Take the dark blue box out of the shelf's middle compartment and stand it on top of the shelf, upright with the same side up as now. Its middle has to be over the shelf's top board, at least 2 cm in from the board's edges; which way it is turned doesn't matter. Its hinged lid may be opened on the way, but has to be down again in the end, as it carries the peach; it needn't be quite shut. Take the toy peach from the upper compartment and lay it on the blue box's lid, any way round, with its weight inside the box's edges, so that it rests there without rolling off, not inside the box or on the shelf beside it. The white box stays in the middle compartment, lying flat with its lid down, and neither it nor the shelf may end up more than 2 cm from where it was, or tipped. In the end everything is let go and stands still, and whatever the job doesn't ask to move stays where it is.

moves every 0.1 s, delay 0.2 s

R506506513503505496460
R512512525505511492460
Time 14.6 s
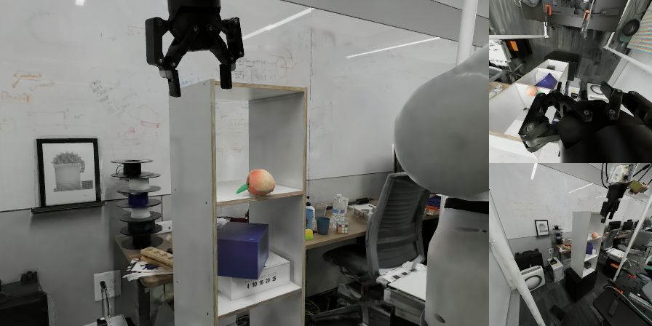C506 R490491379505597524424519439088e583432293

R512512526505511492460
R514515532507513491460
R515516537509514490464
R514514536509513491473
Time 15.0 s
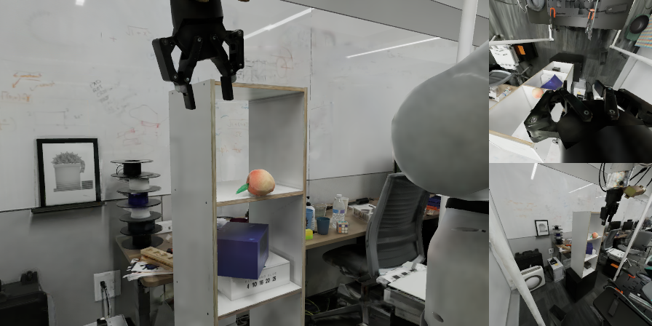C506 R493494385514596526420526446057e580431294

R514516538510513491483
R515517541511514491492
R514516539511513491500
R515518540511513491500
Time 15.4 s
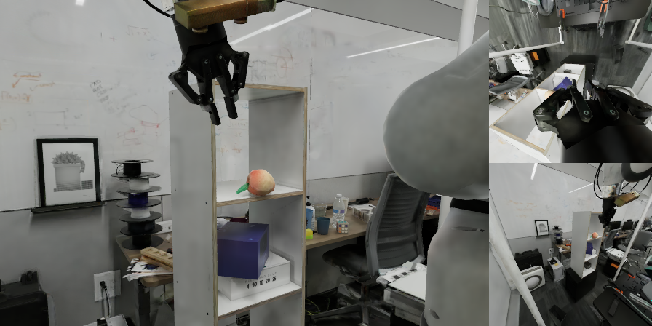C506 R499499394527591531417538459030e573429297

R515519541512512491500
R515518541512512491500
R516519542513511491500
R516520543514511491500
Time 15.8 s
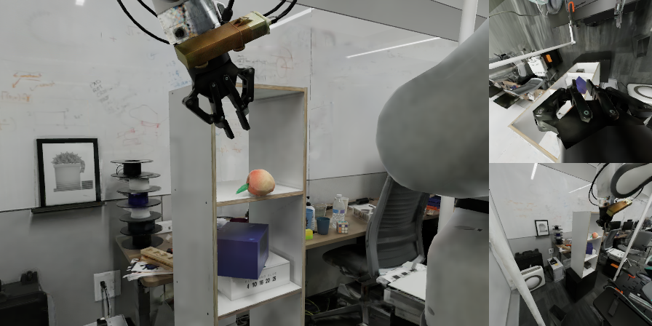C506 R504505405540585535417550474030e565426302

R515519541513510492500
R515520541514509492500
R515521542515508493500
R515520541515508493500
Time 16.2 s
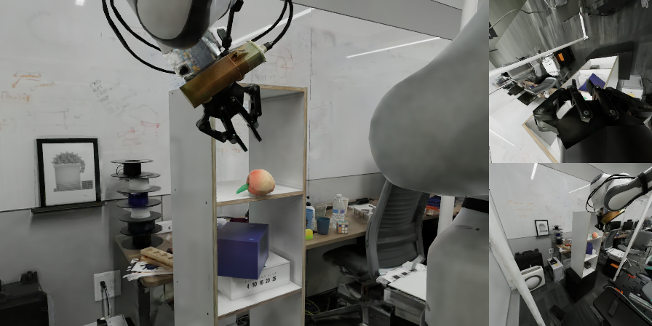C506 R511511416552575540421560490030e558425309

R514524541515507495500
R512526541514505496500
R511528542514504497500
R507523532511503499500
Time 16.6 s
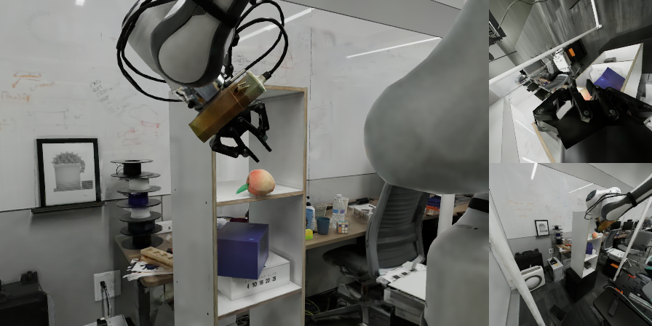C506 R516517428561564546426567505030e553423319

R505526531511502500500
R504527533512501501500
R505530536514500501500
R504527530510500502500
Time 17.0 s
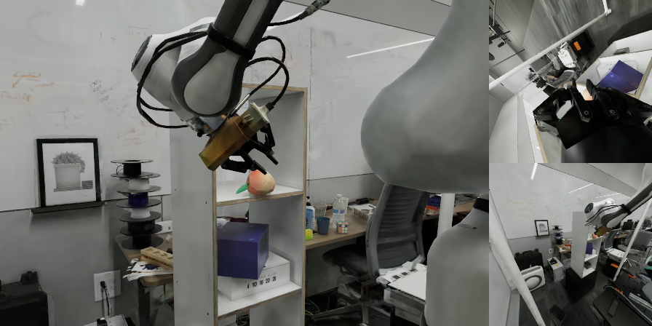C506 R520524437564557552428568515030e551423331

R502532527510500503500
R499534526511499504500
R498538528513499505500
R499531522510499504500
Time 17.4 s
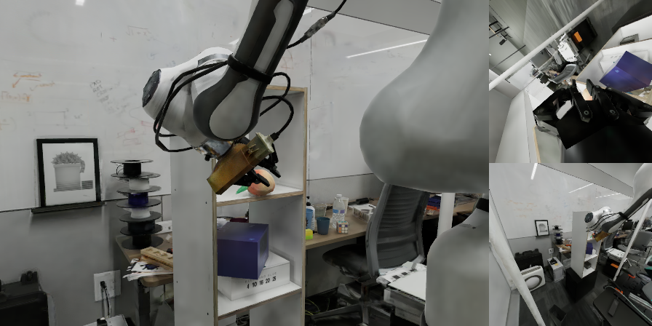C506 R522533445562552559427565521030e552424344

R498535520509499507500
R496537520509498509500
R495540522510497511500
R496532516507498509500
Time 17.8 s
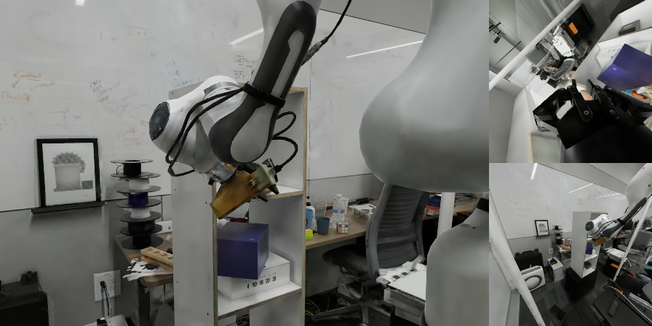C506 R521543450558549565423558526030e552428357

R495537514506497512500
R492539513507496514500
R492538513507496515500
R489543509506496518500
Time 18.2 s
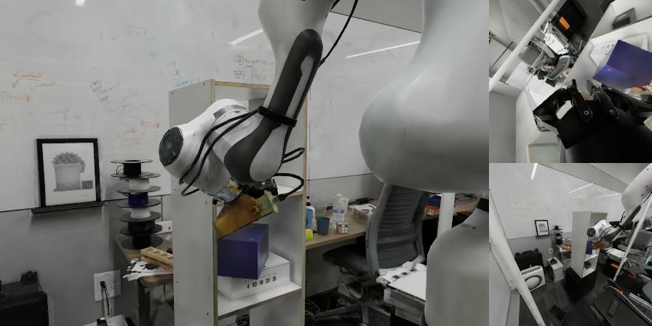C506 R520554455551549571416548528030e554432366

R486545506505496520500
R487535504504497516500
R486531501503497516500
R484527500503497516500
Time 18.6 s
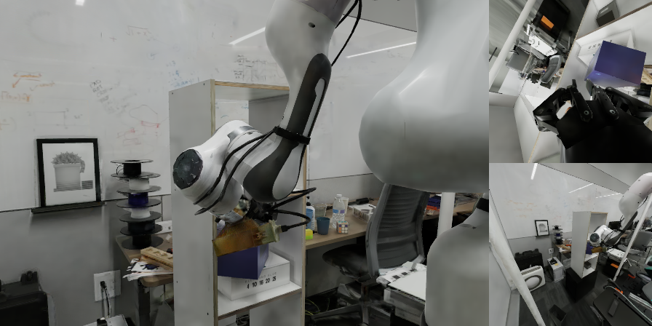C506 R518566457540552575409531527030e555436374

R484524499502497516500
R489518499501498513500
R491515499501499511500
R492512499501499510500
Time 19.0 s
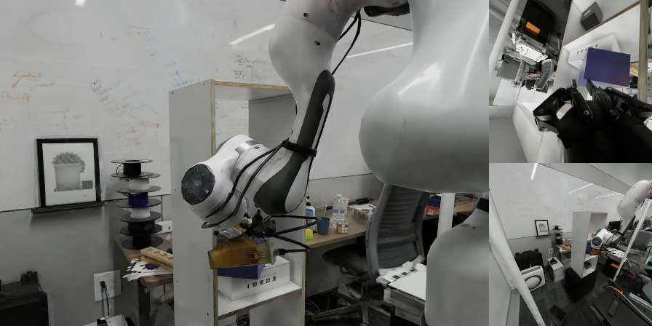C506 R513574457531555577405517525030e555439379

R493511499501499509500
R494511499500498509500
R495510499500498508500
R496509499500499508500
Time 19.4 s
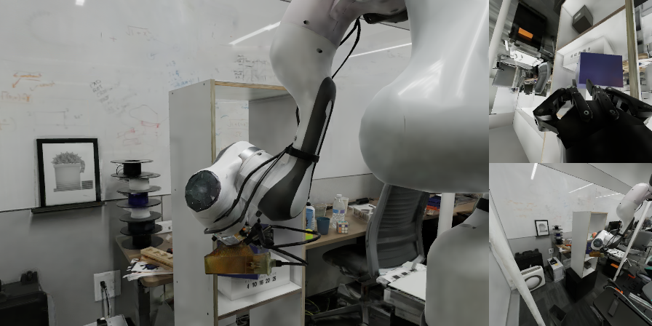C506 R511577456526557578404509525030e555441381

R496509499500499508500
R497508499500499507500
R499505500500499505500
R501503500
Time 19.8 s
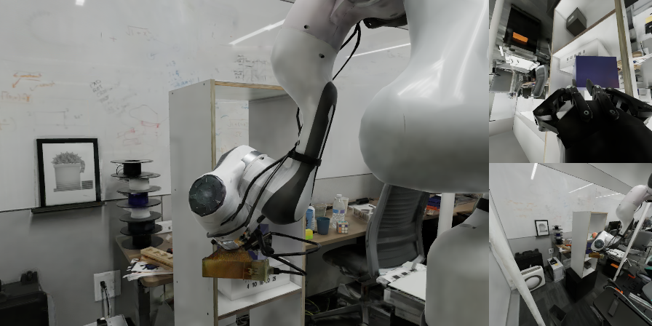C506 R509579456521558579403503524030e556442382

R501502500e506501502
Re506500502
hold
hold
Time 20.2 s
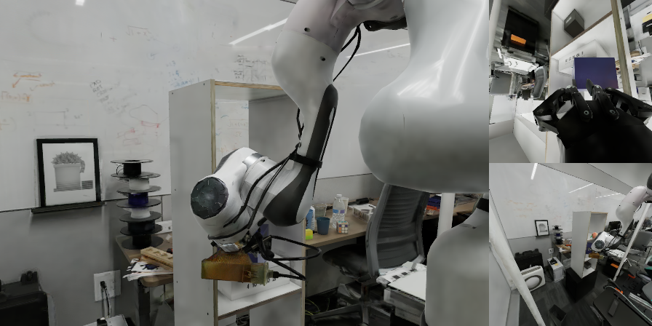C506 R509580456520558579403501524030e556442383

hold
hold
hold
hold
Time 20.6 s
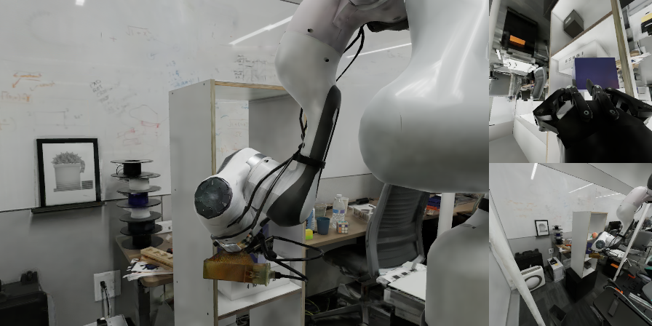C506 R509581456519558579403500524030e557442383

hold
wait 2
R503504511
R506510522501500499500
R508513530
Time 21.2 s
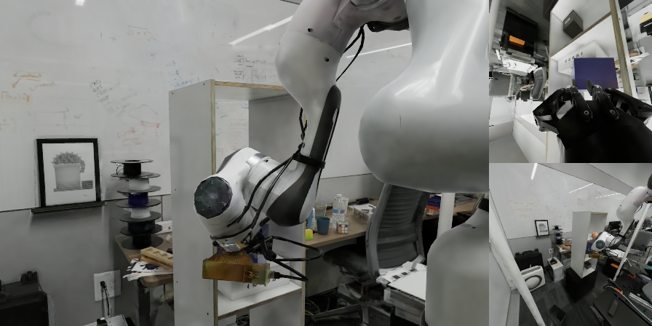C506 R509580456519558579403500523030e558443384

R508515536
R505514534
R503513532
R501507525e509514514
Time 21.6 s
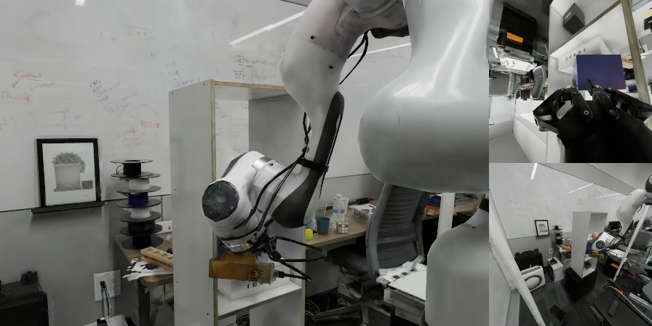C506 R512582463519557580403499524030e560445386

R500502520e509509509
R498496513
R497492509
R496486507
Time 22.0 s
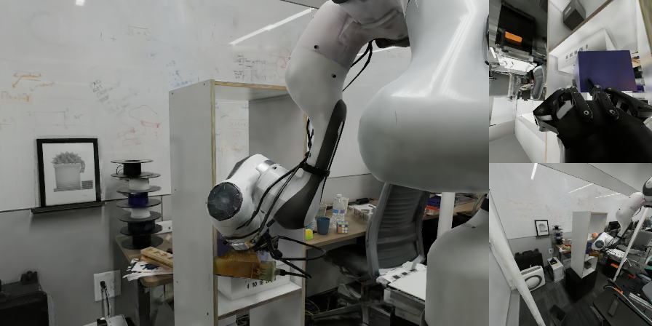C506 R513583469519557580403498525030e562448389

R496481506
R496473506
R496467505
R494463505
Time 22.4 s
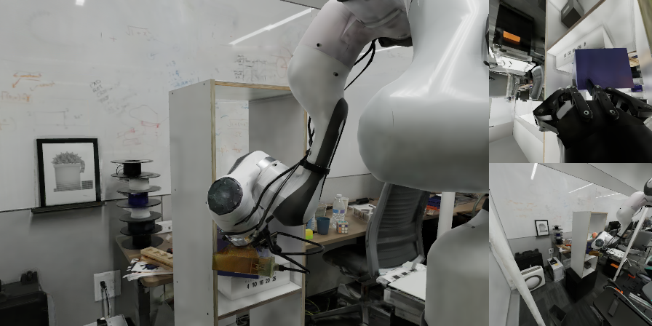C506 R512581470518557580403498523030e563446388

R492462505
R495470503
R498480502
R501489501
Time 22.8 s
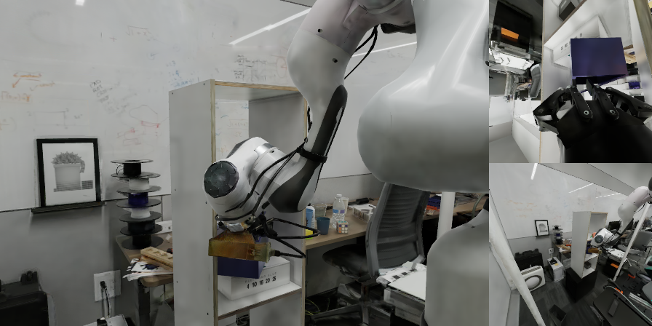C506 R509572471517557580403498523030e563443384

R503494500499501497500
R503495500498501497500
R503495500498501497500
R502495500
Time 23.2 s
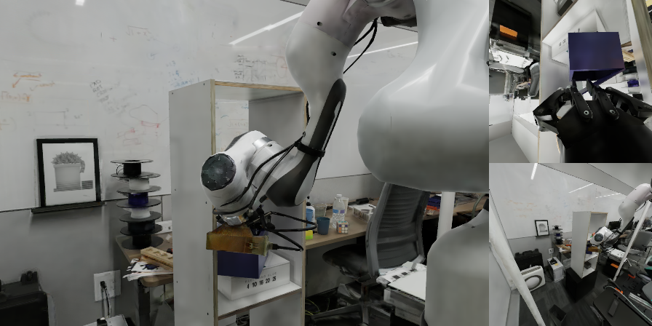C506 R509570471518557580403498523030e562441382

R501495501
R499497501
hold
hold
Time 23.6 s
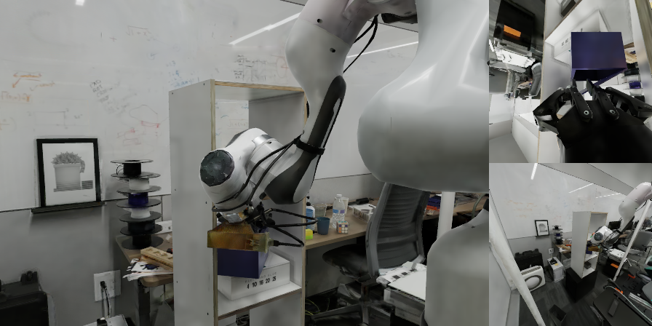C506 R509569471519558579403501523030e562441381

hold
hold
hold
hold
hold
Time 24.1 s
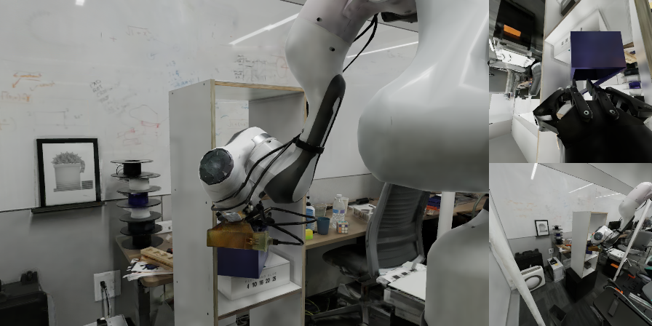C506 R509569471519558579403501523030e562440381

hold
hold
hold
hold
hold
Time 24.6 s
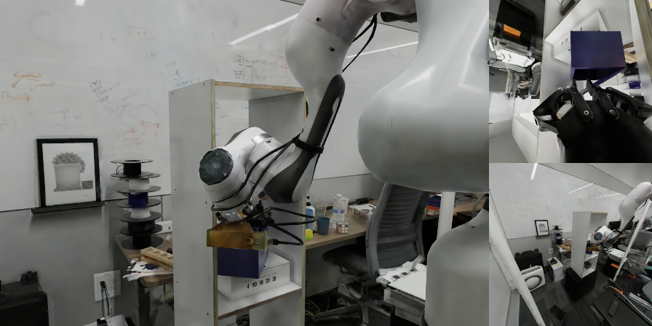C506 R509569471519558579403501523030e562441381

hold
R507508507500499501500
R513514514
R515521521
R513527526500497501500
R508530526500497502500
R504531525500498503500
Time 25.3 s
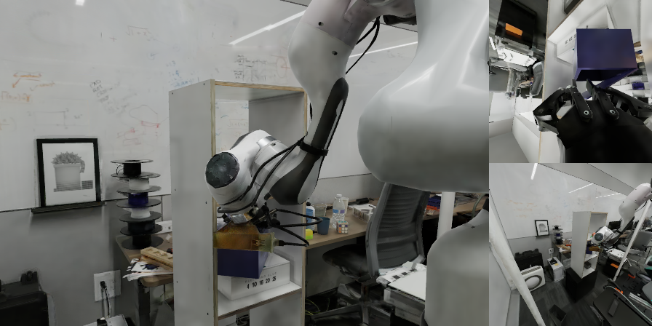C506 R514572475521557579403502524030e563443384

R500530524500498503500
R498528525500498503500
R496521519501498503500
R497518512
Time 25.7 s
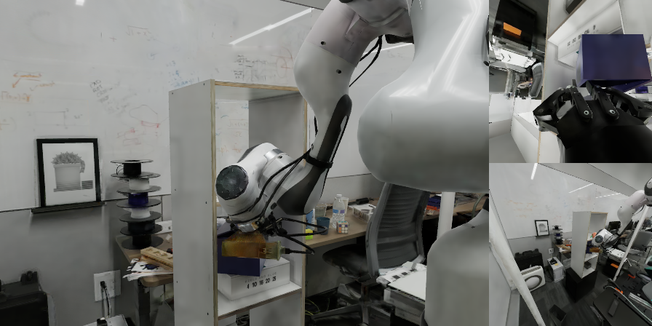C506 R517578482520557580403502523030e564448389

R498518505
R499517502
R500517501
R500517501
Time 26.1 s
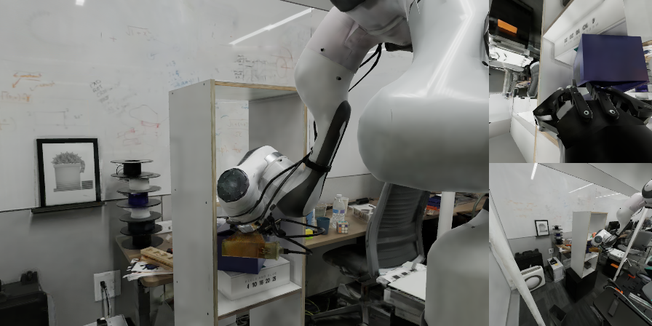C506 R516578485519556580403501522030e565450391

R500517500499499501470
R500517500499499501470
R500517500499499501473
R503518499498500501483
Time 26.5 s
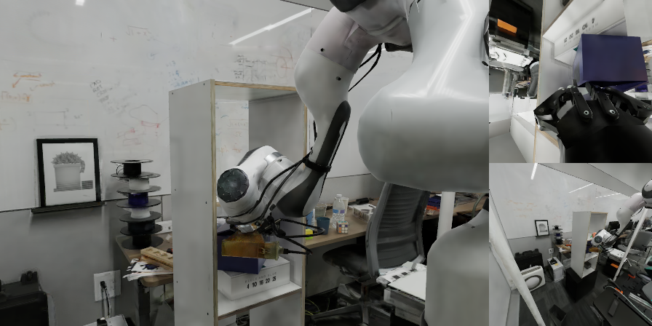C506 R515578485519556581402501522018e565450391

R505518499498500501491
R504518498498500501493
R504518498498500501494
R504518498498500501494
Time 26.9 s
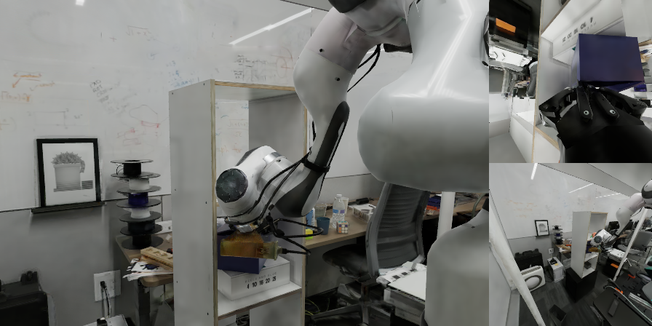C506 R515578485519556581402501522006e565449391

R504518498
R504518498
R504518498
R504518498
R508512492
R511507486
R519505474498502501494
R527502461498503501494
R526502462498503502495
R530501455499508501495
R532501451499512501495
R532500451499514501495
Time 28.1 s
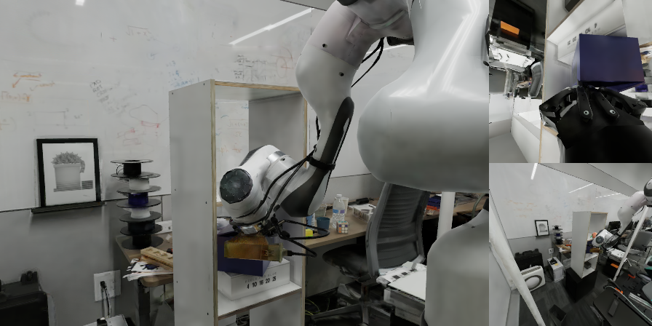C506 R519578479520557580403501524006e565447388

R534499448499515501495
R536498447500517501495
R535498450500516501495
R535495450501515501495
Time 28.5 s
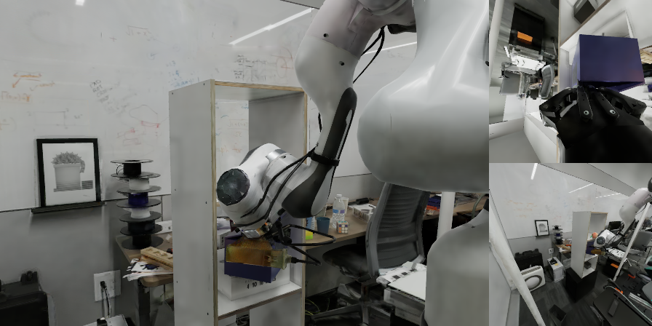C506 R526578468530558576407501537006e564443384

R535493450501514500495
R535490450501513500495
R535486450502512500495
R534482450502511500495
